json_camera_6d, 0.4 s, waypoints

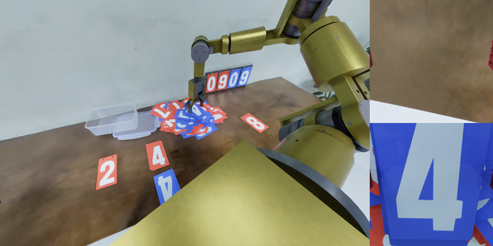R 67 -81 755, 1 65 76, -76 50 -42, 83. L -607 273 367, 0 66 75, 81 -44 38, 83. Base. Head -35 48. Camera 557, 0 -66 -75
{"right": {"position": [0.067, -0.081, 0.755], "rotation": [0.651, 0.570, -0.502, -0.759, 0.500, -0.417], "gripper": 0.083}, "left": {"position": [-0.607, 0.273, 0.367], "rotation": [-0.582, -0.608, 0.540, 0.813, -0.438, 0.383], "gripper": 0.083}, "base": [0.000, 0.000, 0.000], "head": [-0.611, 0.835]}

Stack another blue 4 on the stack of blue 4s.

{"right": {"position": [0.067, -0.076, 0.762], "rotation": [0.654, 0.569, -0.499, -0.756, 0.502, -0.420], "gripper": 0.083}, "left": {"position": [-0.607, 0.273, 0.366], "rotation": [-0.582, -0.608, 0.540, 0.813, -0.438, 0.383], "gripper": 0.083}, "base": [0.000, 0.000, 0.000], "head": [-0.611, 0.834]}
